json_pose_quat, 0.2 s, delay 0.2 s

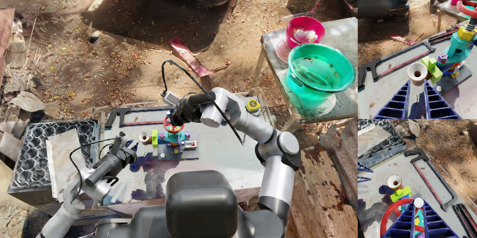R 475 44 332, 35 61 -71, 87 -49 0, 14. L 391 203 246, 75 -43 -50, -50 -87 0, 25. Camera 18 17 1204, 44 -1 -90, -6 -100 -2
{"right": {"position": [0.475, 0.044, 0.332], "rotation": [0.191, -0.799, -0.465, -0.331], "gripper": 0.014}, "left": {"position": [0.391, 0.203, 0.246], "rotation": [0.129, 0.836, -0.225, 0.483], "gripper": 0.025}}

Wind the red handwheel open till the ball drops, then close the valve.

{"right": {"position": [0.471, -0.004, 0.330], "rotation": [0.192, -0.800, -0.461, -0.331], "gripper": 0.008}}
